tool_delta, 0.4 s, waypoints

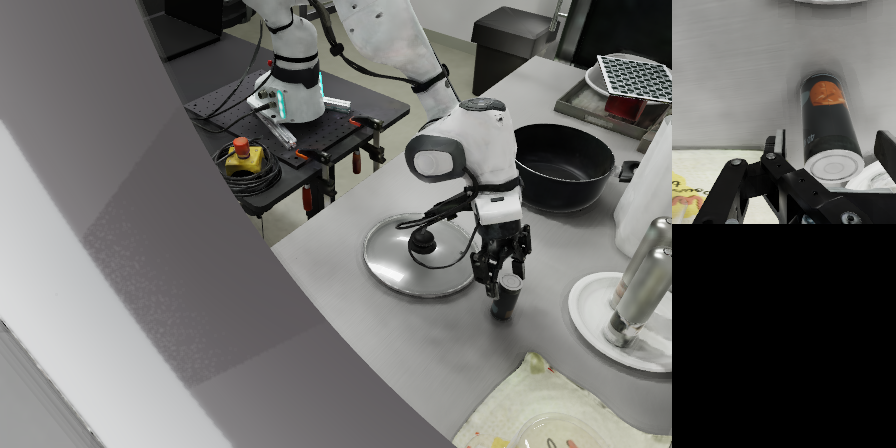R 311 710 624, 24 92 -30, 78 0 62, 67. Camera 783, 0 67 75, 100 0 0

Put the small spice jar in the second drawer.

R498500501501499500499
